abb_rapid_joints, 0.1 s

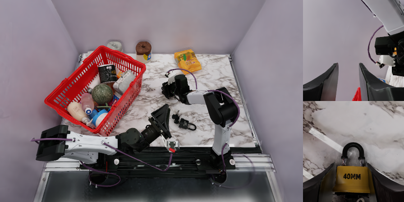R joints 25 116 61 23 -10 -4, 449 -64 24, 67 51 -54, 58 -81 -3, 47. L joints -84 68 32 51 -31 86, 154 -35 317, 59 -78 22, -4 -29 -96, 31. Camera -147 38 932, 49 -1 -87, 0 -100 1
T_ROB_R: MoveAbsJ [24.8,116.2,60.7,22.8,-9.9,-4.4], vmax, fine, tool0;
T_ROB_R: g_MoveTo 46.6;
T_ROB_L: MoveAbsJ [-84.5,68.5,32.4,51.1,-30.5,85.9], vmax, fine, tool0;
T_ROB_L: g_MoveTo 31.2;

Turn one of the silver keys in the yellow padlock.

T_ROB_R: MoveAbsJ [25.0,117.9,61.5,23.7,-7.6,-4.7], vmax, fine, tool0;
T_ROB_R: g_MoveTo 0.1;
T_ROB_L: g_MoveTo 32.0;
